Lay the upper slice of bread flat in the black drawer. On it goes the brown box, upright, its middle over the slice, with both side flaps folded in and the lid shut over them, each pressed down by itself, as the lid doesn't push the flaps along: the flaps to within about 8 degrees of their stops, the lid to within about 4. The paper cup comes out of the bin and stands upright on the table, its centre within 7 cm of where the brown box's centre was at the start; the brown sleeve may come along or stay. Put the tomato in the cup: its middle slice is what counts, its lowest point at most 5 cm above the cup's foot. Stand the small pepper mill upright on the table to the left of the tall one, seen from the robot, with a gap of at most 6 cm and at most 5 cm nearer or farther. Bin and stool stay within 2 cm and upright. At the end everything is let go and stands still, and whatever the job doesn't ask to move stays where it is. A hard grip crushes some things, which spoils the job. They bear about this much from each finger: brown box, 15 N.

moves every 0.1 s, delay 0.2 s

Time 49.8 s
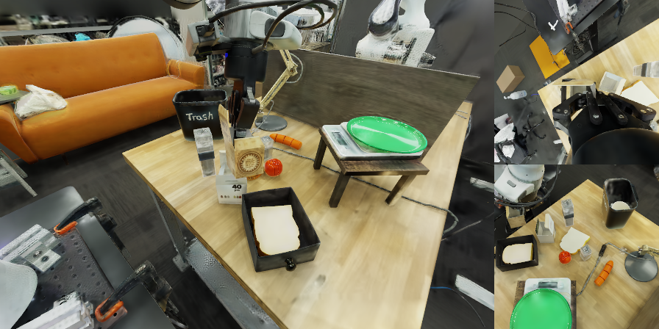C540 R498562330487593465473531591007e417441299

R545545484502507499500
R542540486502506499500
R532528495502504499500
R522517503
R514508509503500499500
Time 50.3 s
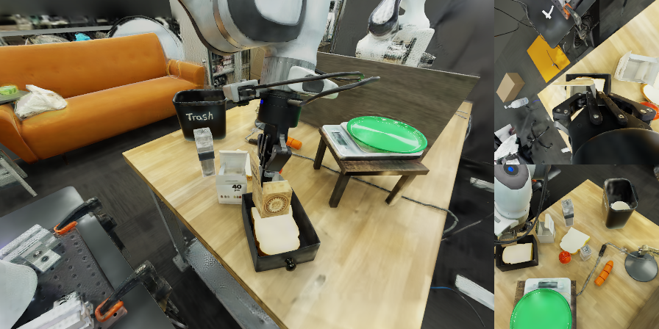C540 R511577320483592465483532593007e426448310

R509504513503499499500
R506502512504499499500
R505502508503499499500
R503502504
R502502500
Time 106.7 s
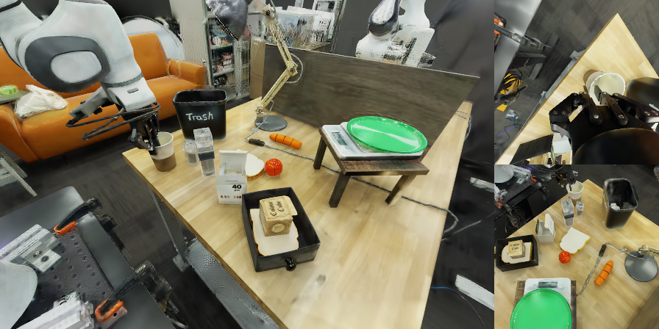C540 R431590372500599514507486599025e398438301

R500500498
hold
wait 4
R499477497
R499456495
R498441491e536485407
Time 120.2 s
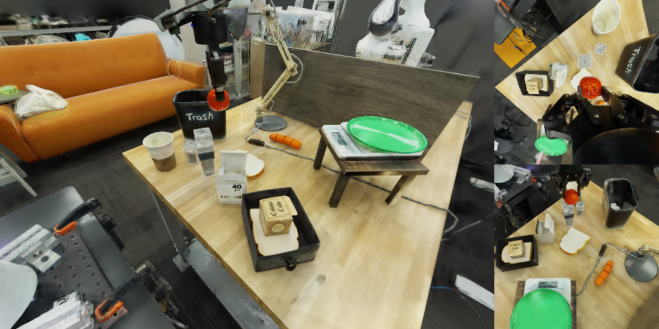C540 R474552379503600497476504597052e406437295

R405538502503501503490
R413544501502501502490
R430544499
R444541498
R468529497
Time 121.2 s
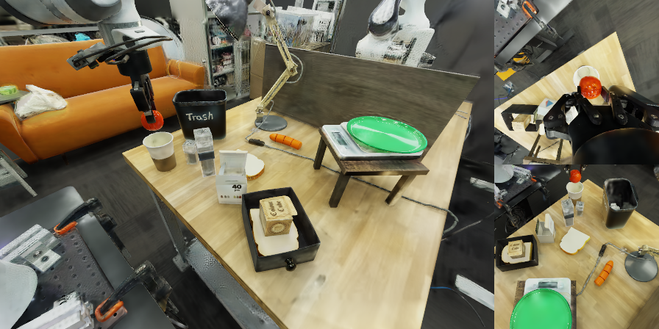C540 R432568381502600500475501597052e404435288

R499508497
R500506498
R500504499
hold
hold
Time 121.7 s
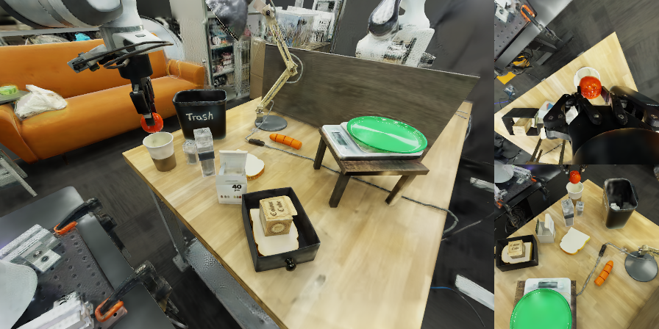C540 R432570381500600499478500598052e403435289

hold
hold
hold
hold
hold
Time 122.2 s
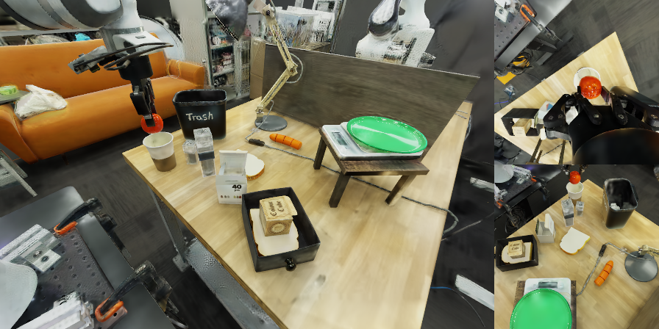C540 R432570381500600499477500597052e403435289

hold
R500518501
R501538502
R502548501
R504552499498499498490
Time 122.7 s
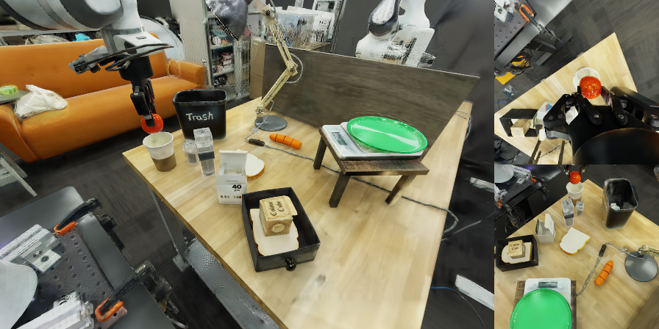C540 R431572381498600501477498597052e402436292

R504543499497499497490
R502532500497499497490
R501522501
R501516502
R501510503
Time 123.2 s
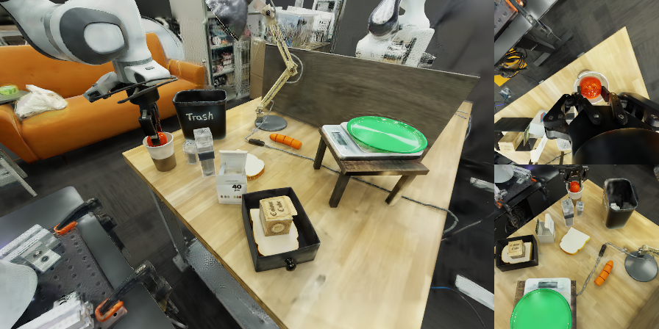C540 R432587380499600499477500597052e396439305

R501507503
R501505503
R501503503
R501503503500500500514
R501502503500500500507
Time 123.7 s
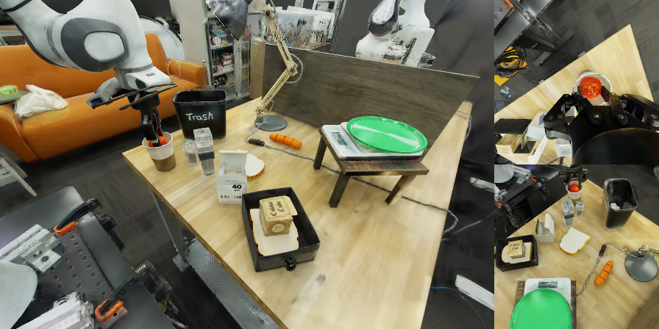C540 R432589380500600499477501597052e395440307

R501502502500500500507
R500502501
R500502501
R500502501
R500502501
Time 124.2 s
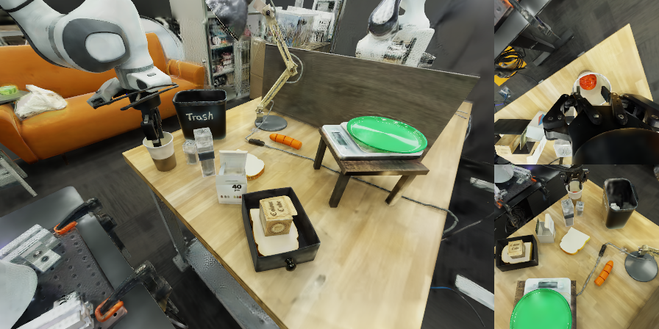C540 R432589380500600500477500597055e395440308

hold
R499502500
R499502500
R499502500
R499502500
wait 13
R499502500499500500491
R499502500499500500491
R499502500499500500491
hold
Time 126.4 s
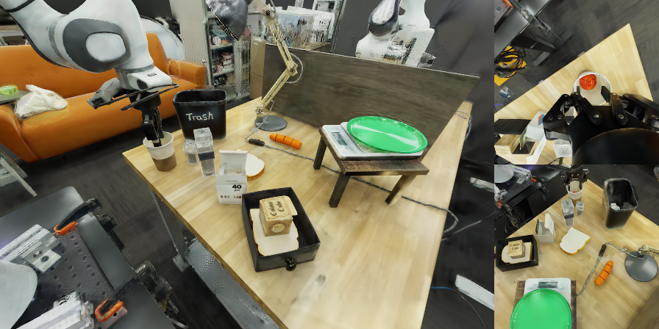C540 R432589381500600499477500597046e395441308

hold
R500497499
R500500500
hold
hold
hold
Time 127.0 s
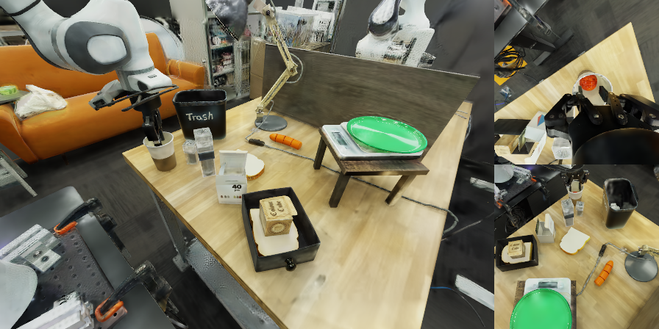C540 R432590381500600499477501597046e394441310

R500490499500499500500
R500479498
R500468498
R498458496
R494444494
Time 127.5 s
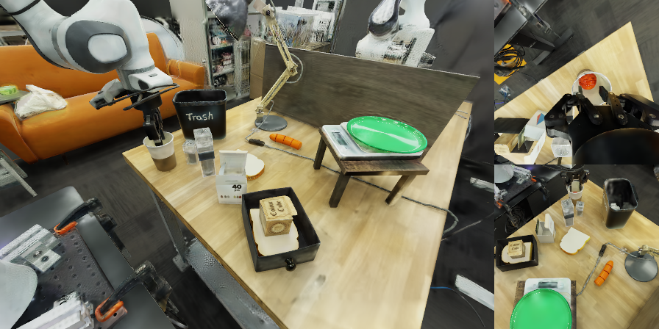C540 R433588382501600499475501597046e396440307

R491435491
R488430484
R486430478500502503500
R486441473501502502540
R487451471501502502540
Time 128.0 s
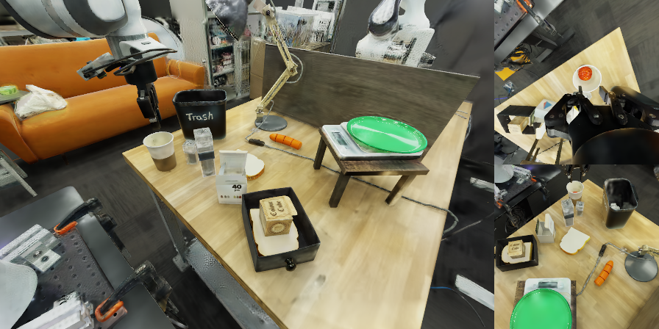C540 R433569382502600498475502597046e402436291

R489470474501502501539
R490485478500501501530
R492495483499501500521
R494500486498501500512
R495501488
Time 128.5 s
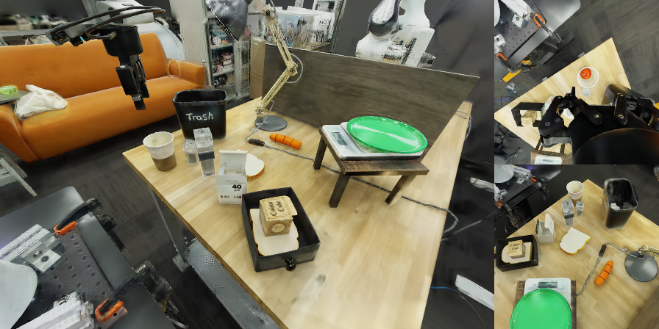C540 R431557377499600500475499597084e409434274

R496501489
R497500491
R497498494
R498498497
R499498499
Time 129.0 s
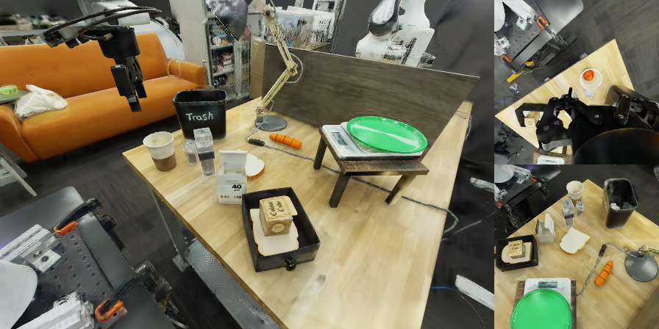C540 R430557374500600498476502597088e410434272

hold
hold
hold
hold
hold
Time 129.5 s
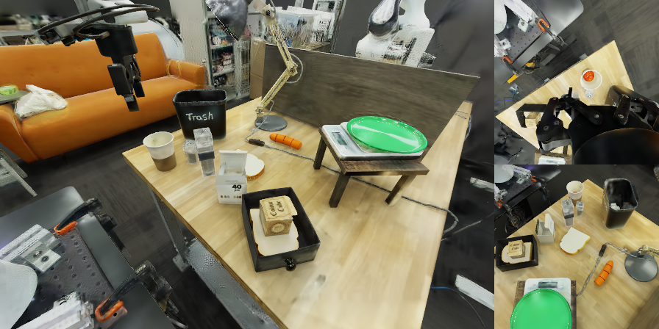C540 R429557374500600499476501597088e410434271

hold
hold
hold
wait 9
R501499502
R500499502
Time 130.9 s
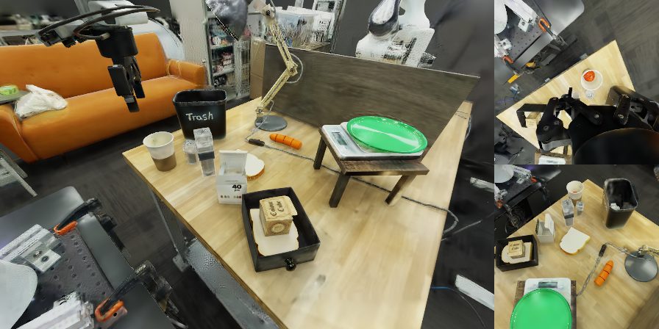C540 R430557373500600498476502597088e410434271

R500499502
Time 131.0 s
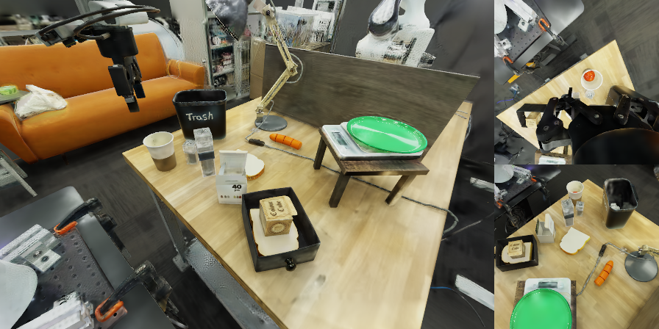C540 R430557374500600498476502597088e410434271

done
